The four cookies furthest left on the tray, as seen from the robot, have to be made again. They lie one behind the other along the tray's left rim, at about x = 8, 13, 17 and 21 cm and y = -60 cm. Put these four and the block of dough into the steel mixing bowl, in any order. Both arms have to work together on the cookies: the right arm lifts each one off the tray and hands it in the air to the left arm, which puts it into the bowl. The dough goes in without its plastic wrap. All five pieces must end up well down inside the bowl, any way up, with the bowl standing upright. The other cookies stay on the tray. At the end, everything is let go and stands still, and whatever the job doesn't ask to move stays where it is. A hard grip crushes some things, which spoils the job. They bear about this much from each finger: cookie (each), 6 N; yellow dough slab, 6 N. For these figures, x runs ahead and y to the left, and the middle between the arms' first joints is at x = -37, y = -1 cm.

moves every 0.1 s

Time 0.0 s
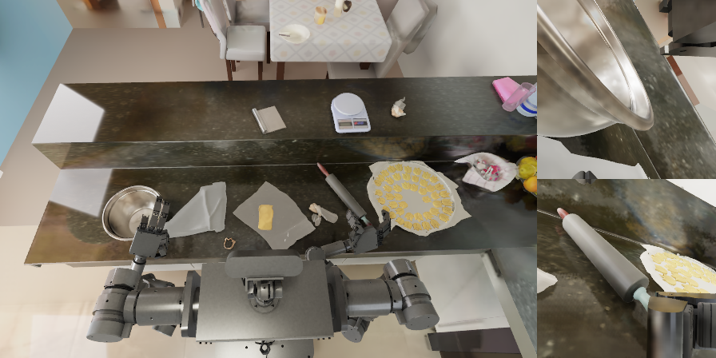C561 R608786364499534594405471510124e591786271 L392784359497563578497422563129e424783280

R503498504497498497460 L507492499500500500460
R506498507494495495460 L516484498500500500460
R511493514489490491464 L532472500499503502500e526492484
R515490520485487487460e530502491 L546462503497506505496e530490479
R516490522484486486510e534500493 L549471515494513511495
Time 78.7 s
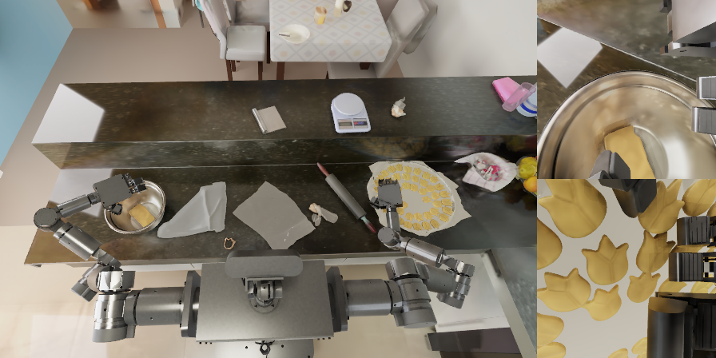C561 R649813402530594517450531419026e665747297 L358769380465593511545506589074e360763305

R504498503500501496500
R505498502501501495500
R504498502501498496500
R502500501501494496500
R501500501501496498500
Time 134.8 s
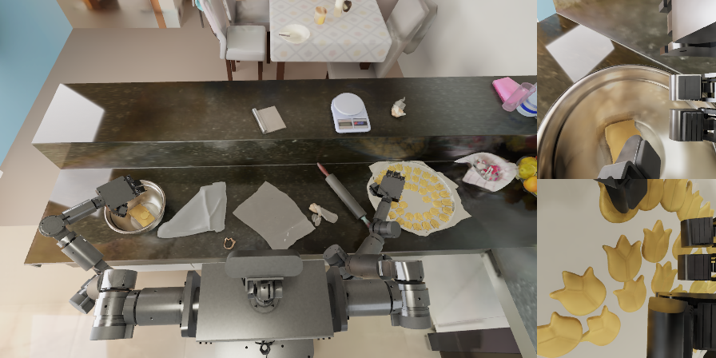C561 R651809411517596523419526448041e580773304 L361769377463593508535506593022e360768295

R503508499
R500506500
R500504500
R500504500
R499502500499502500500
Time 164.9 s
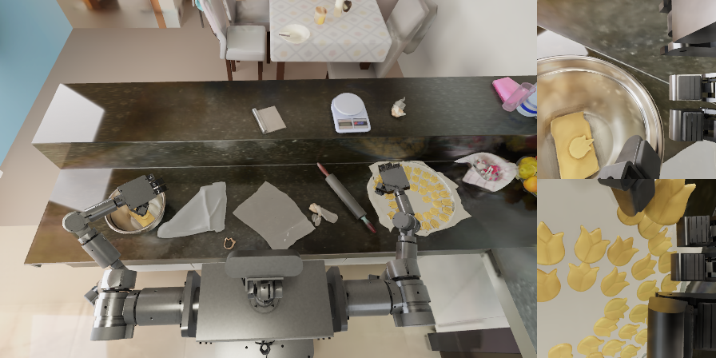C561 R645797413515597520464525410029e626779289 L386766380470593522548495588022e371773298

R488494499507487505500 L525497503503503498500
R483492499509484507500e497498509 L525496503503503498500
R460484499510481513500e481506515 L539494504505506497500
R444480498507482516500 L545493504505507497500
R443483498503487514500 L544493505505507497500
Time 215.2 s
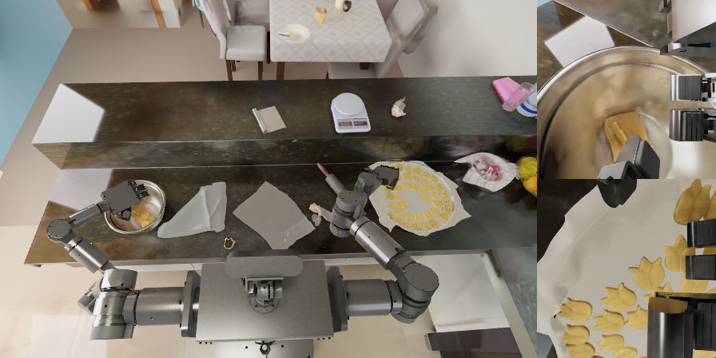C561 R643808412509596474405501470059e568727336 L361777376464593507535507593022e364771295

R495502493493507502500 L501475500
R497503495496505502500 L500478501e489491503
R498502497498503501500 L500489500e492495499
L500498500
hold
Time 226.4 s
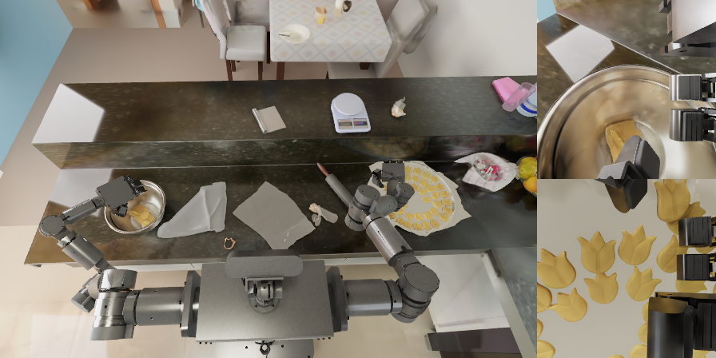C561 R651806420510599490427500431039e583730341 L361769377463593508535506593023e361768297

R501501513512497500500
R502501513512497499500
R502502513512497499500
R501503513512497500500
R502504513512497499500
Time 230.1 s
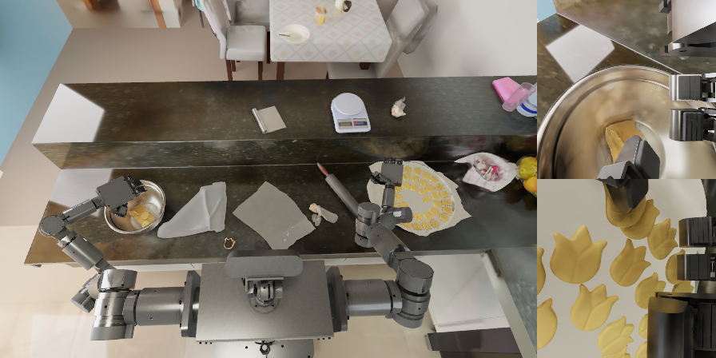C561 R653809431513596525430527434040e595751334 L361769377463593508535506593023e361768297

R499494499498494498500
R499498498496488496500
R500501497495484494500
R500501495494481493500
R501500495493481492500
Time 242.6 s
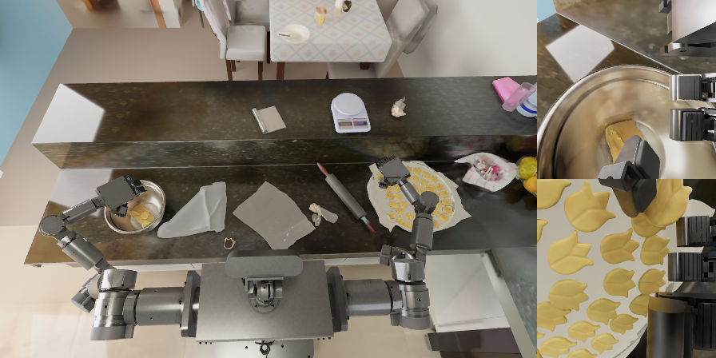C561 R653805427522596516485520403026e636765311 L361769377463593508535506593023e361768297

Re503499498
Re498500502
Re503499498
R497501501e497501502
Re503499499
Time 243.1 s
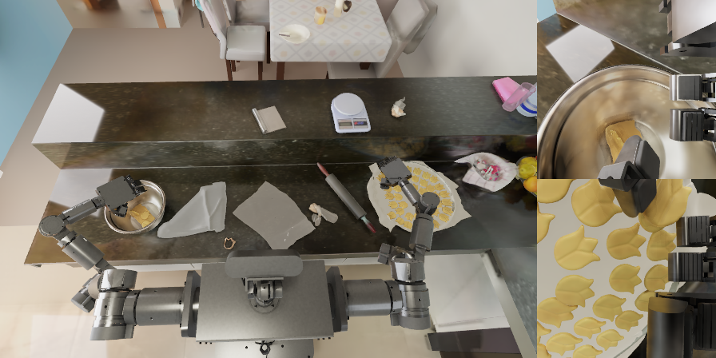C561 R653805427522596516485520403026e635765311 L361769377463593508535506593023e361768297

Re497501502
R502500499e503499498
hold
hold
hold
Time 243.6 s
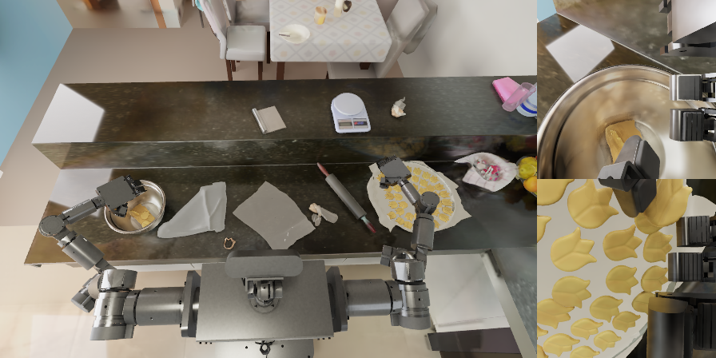C561 R653805427522596516485520403026e637764310 L361769377463593508535506593023e361768297

hold
hold
hold
hold
hold
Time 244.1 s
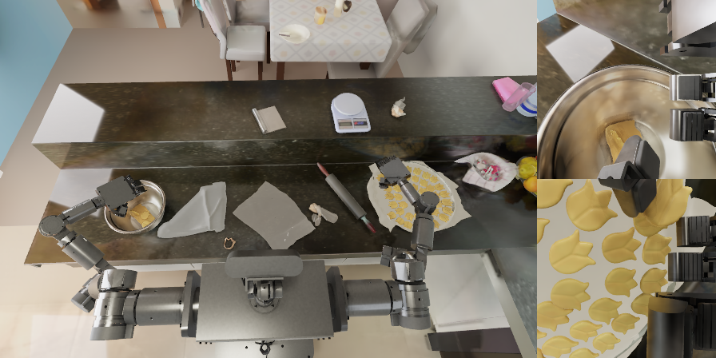C561 R653805427521596516485520403026e637765310 L361769377463593508535506593023e361768297

hold
R497495499 L510498501501502499500
R493491498500499501500 L520496502503503499500
R483485497500497501500 L534495503504505498500
R474479495500496502500 L545493504505507497500
R464475493500495503500 L548492504506507496500
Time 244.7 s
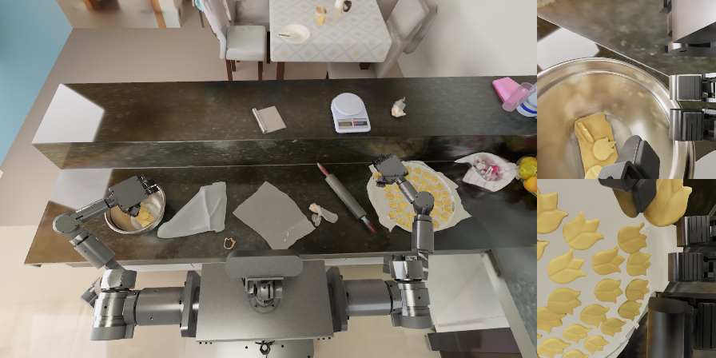C561 R643797425517597517489519402026e639767305 L377767378467593517543499590023e368772298

R455475491500494504500 L548492505506507496500
R451477490500494504500 L548493505506508497500
R450478490500494504500 L548492504506508497500
R450480491500493503500 L548492504506507496500
R448480491500493504500 L548492505506507496500
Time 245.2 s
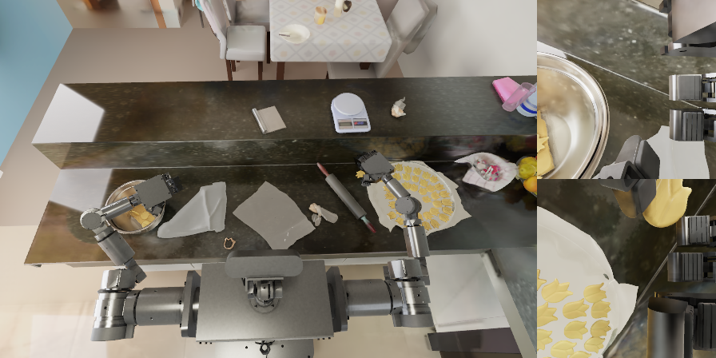C561 R616784419506598517499517402026e638770300 L404763382477592532555486582023e381776300

R447482490500494506500 L549492505505507496500
R447483490500495508500 L548493504505507496500
R446485491499495509500 L548493504506508497500
R445485491498495510500 L548492504506508497500
R445486492498496513500 L548492504505507496500
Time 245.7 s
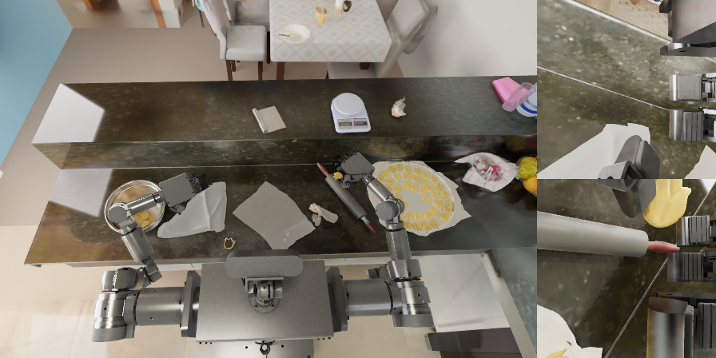C561 R586776412486598513505514401026e624776301 L430759385488589544565474571023e395777303

R445486492498497514500 L548492504505507496500
R444487492496498515500 L548492504506507497500
R444488492496498517500 L549492504506507497500e532496504
R443489492496498518500 L549492504505508496500e531494505
R443489493495499519500e437501494 L548492504505508496500
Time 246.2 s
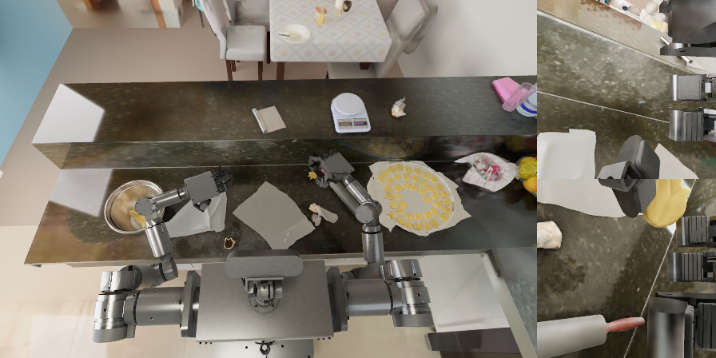C561 R556769407456590505506508400026e599780300 L457755389500583555573462557023e410775305

R443490493495500520500e433496491 L548492504505507496500
R442490492494500521500 L548492504505507496500
R443491492494499521500 L548492504505507497500
R443491492494499521500 L548492504506507497500
R446491493494500520500e460487485 L548492504506508497500
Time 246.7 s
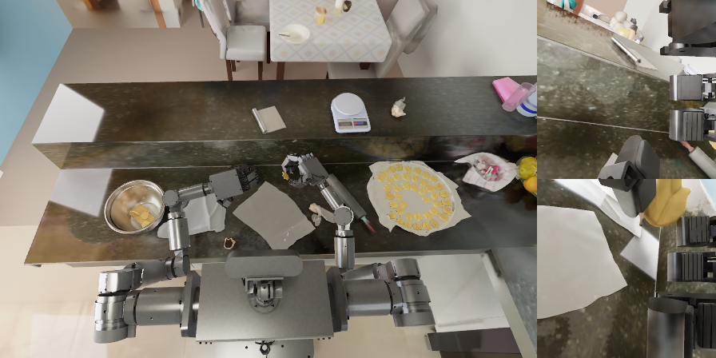C561 R525764402425566494506498400026e571777293 L483751392513576564577452542023e422770308

R449491493495500519500 L548492504505508496500
R459493494496500516500 L542492503504506497500
R468495496496500513500 L535494502503505498500
R480497497497500508500 L523495502503504498500
R488498498499500505500e504503499 L513497501501502499500
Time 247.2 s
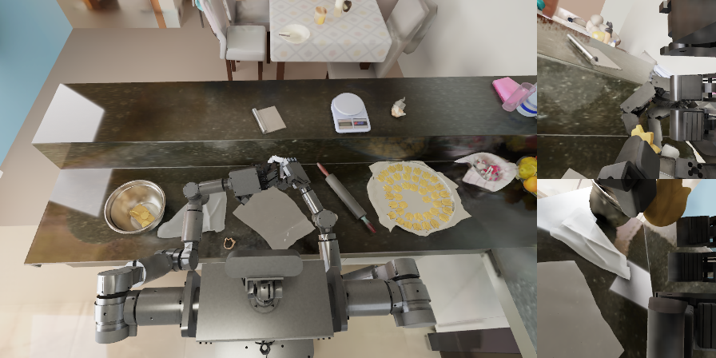C561 R507761399412547490507492401026e562773288 L501748394522571567578446531023e429764313

R494498500e508505501 L506499500
R499501500
hold
hold
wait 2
L501503503
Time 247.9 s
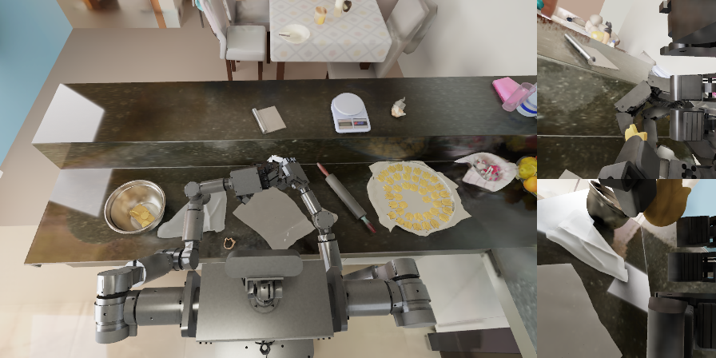C561 R506761399412546490507492401026e564775288 L502748394523571567578446531023e429763313

L502505506
L504508509
L505512512
L504511512
L504509511
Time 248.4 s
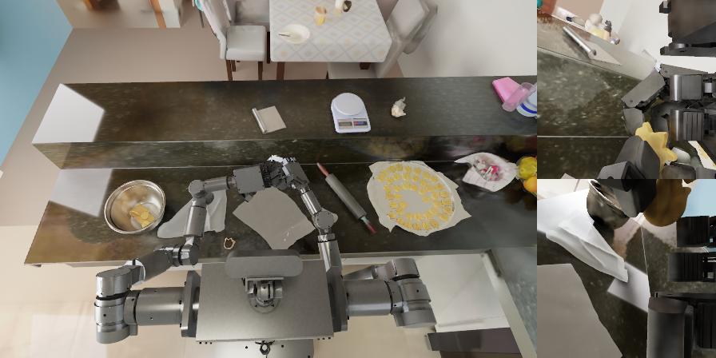C561 R506761399412546490507492401026e564775288 L504754400523571567579446530023e429760317

L503506507
L501504504
L500501502
hold
hold
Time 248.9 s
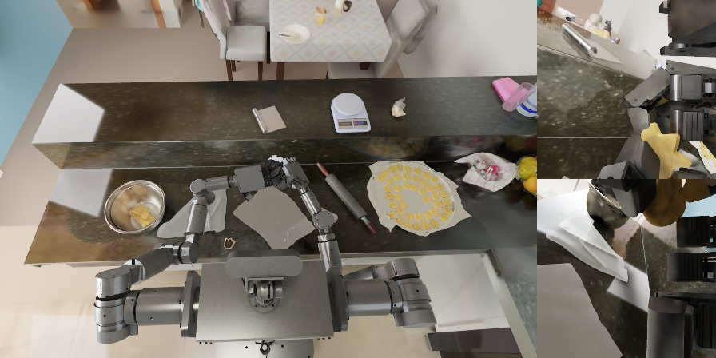C561 R506762399412546490507492401026e564775288 L505755401523571567579446530023e429759318

hold
L498499500500500500483
L497498499500500500483
L499498499500500500507
L500499500501500500507
L500500500501500500505
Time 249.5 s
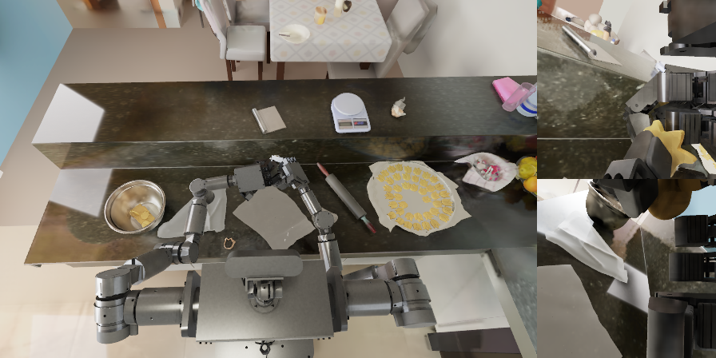C561 R506761399411545490507492401024e564775288 L504754401523570567578446530005e429759318

L500500500500500500505
L500500500500500500507
R500500500500500500517 L500500500500500499507
R500500500500500500517 L500500500500500500506
R505499500500500500508 L490498498499500500505
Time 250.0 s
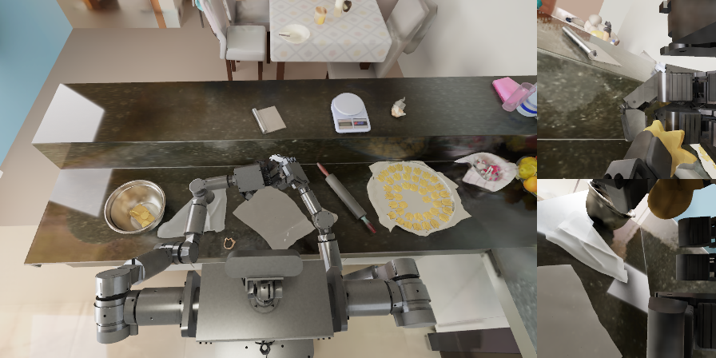C561 R507761399411545490507492401039e564775288 L503754401523570567578445530005e428760317

R509499501 L479497496
R510500502 L459499494497496502507
R511500502 L442501491495492504507
R511499502 L435503491494490505505
R511500502 L433503490492490505505
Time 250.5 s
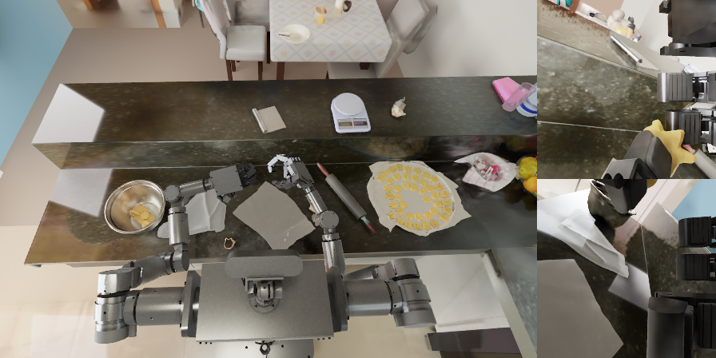C561 R512762400412546490507492401040e567776289 L476753396512578562576453545005e418769311

R511500502 L432504491492489505506
R511499502 L432504491492488506507
R511499502 L432504491492488506507
R511500502 L432505491492488506507e473506497
R511500502 L432505492491488506506e473503500
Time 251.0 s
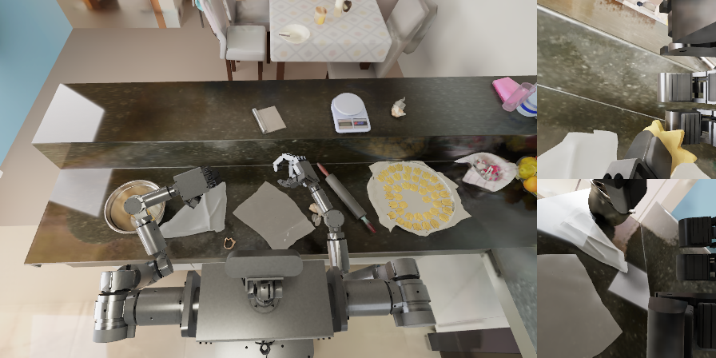C561 R518762401412545490507492401040e570777290 L439755390492588547567470568005e402775307

R510500502e501499504 L433504491491488506505
R510499502e499498504 L432504491491488506505
R511499502 L432505492492488506505
R511499502 L432505492492488506505
R511500502 L432506491491488506506
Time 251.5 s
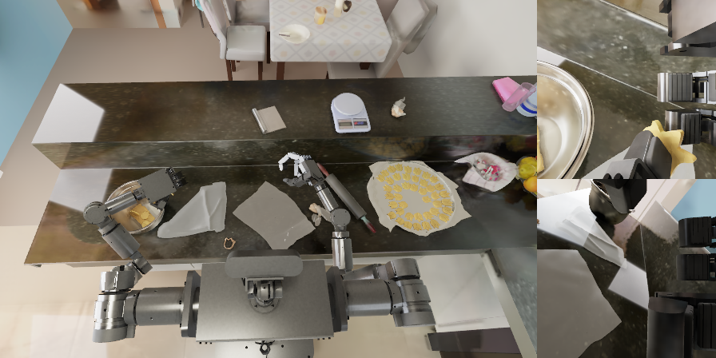C561 R524762403412545490507492401040e572777291 L403758383474593527551490585005e383773307

R511500502 L432507491492489506505
R511499502e501499504 L432508492492489505506
R511499502e499498505 L436511493492490504507
R511499502 L438513493493492504505
R511500502 L451516496497496502505
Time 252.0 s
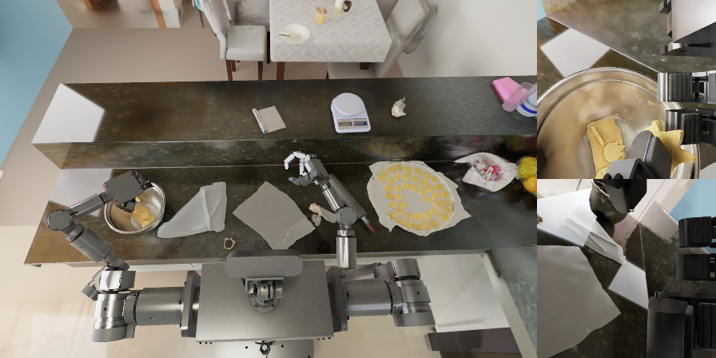C561 R530761404411545490507492401040e574778293 L368763379464593509536505593005e366768304

R511499502 L463519498499499501507
R510499502 L477515498499500500507
R508500502e499498505 L487508499500500500507
R504500501e496497503 L494503500500500500506
L499501500500500500505
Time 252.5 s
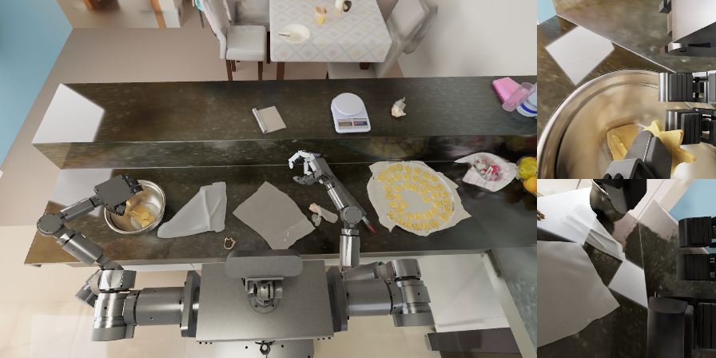C561 R534761405411545490507492401040e576778294 L359769378463593508535506593005e362767300

hold
hold
L500510500
L501521499
L502532498
L502538499
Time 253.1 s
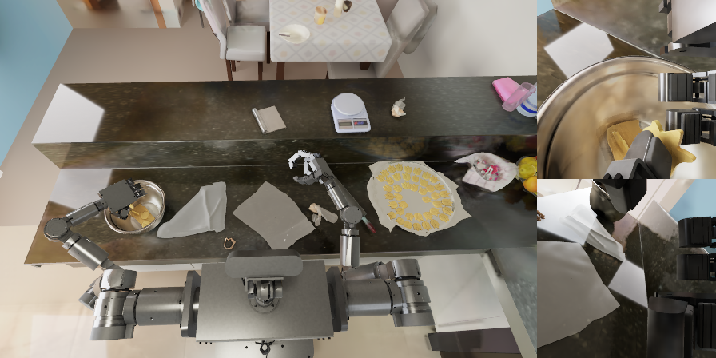C561 R534761405411545490507492401040e576778294 L359779378462592509536506593005e365771297

L503540498
L503541498
L503538498
L502534498e506507486
L501523499e502504490
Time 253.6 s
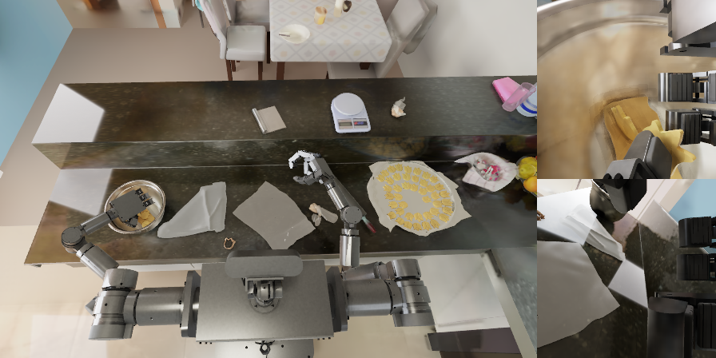C561 R534761405411545490507492401040e576778294 L360799377463592508536506593005e371777290

L501514499
L501507499
hold
hold
hold
L500499500500500500521
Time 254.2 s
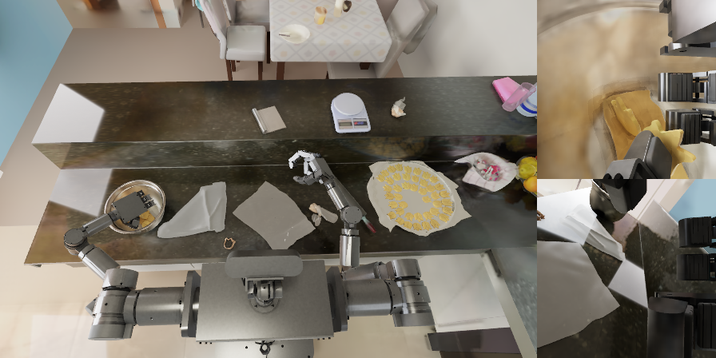C561 R534761405411545490507492401040e576778294 L360801377463592508536506593010e371777289

L500499500500500500521
L500490500500500500508
L501480500
L503465499
L504451500
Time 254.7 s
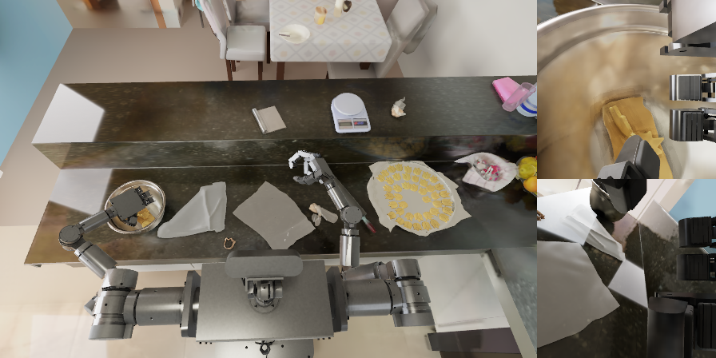C561 R534761405411545490507492401040e576778294 L362790376464593507535507593023e370776291

L508448500
L512449498
L522454495
L530459493
L539470491
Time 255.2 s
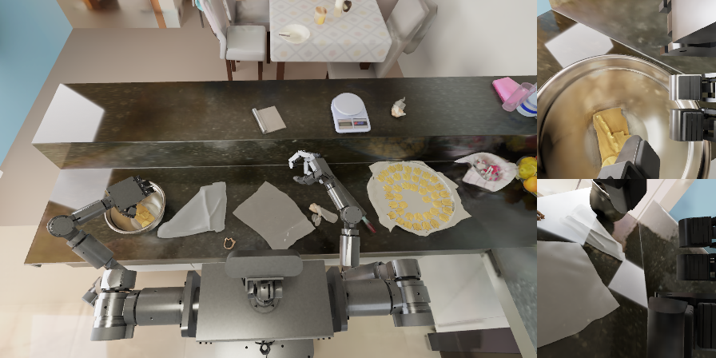C561 R534761405411545490507492401040e576778294 L373765374463593507535507594023e367771299

L544480490e509503504
L534488492e506503501
L522492495
L511496498
L502499500
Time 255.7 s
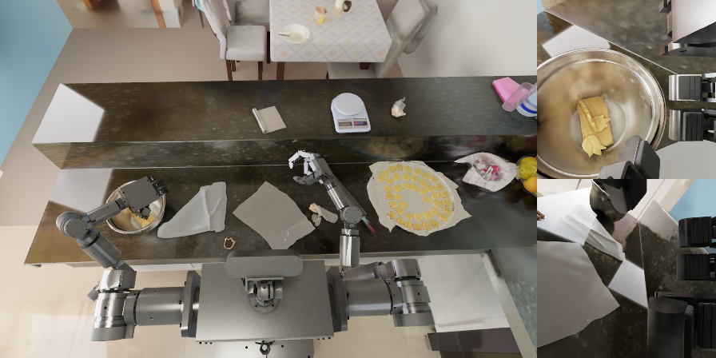C561 R534761405411545490507492401040e576778294 L387760371463593508536507593023e370772301

hold
hold
hold
hold
hold
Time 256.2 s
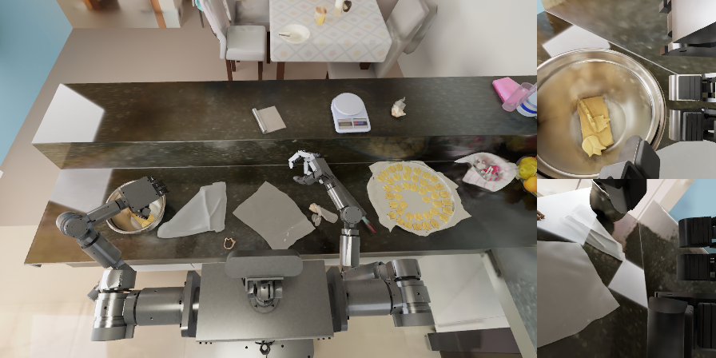C561 R534761405411545490507492401040e576778294 L387760371463593508536507593023e370772301

hold
hold
hold
hold
hold
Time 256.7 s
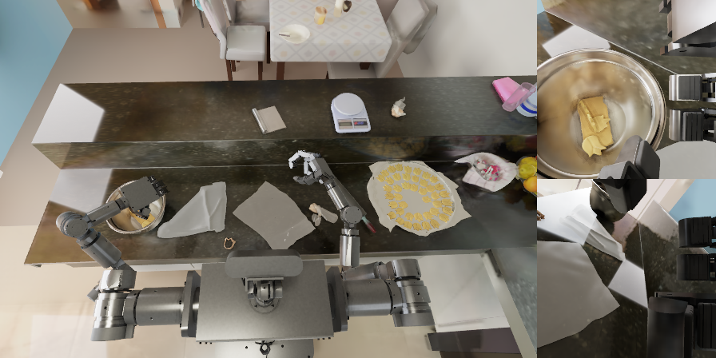C561 R534761405411545490507492401040e576778294 L387760371463593508536507593023e370772301

hold
hold
hold
hold
hold
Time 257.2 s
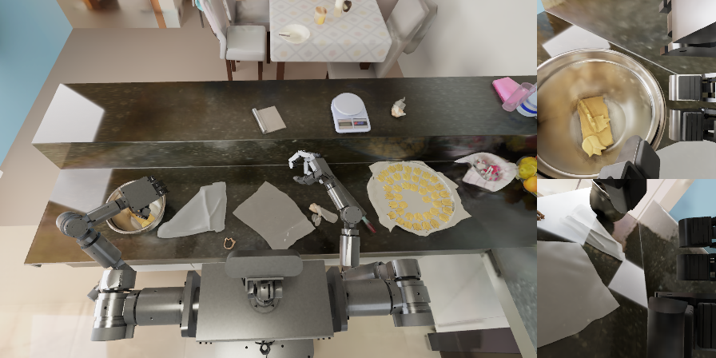C561 R534761405411545490507492401040e576778294 L387760371463593508536507593023e370772301

done
